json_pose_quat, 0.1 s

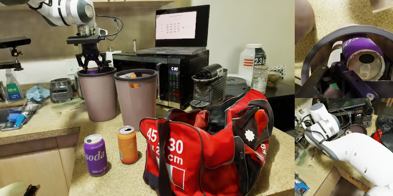R 535 379 247, 0 -1 -100, -68 73 -1, 59. Camera 95 -487 438, 63 70 -33, 73 -68 -5
{"arm": {"position": [0.535, 0.379, 0.247], "rotation": [0.003, 0.366, -0.930, 0.005], "gripper": 0.059}}

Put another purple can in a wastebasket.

{"arm": {"position": [0.532, 0.378, 0.228], "rotation": [0.000, 0.365, -0.931, 0.003], "gripper": 0.040}}
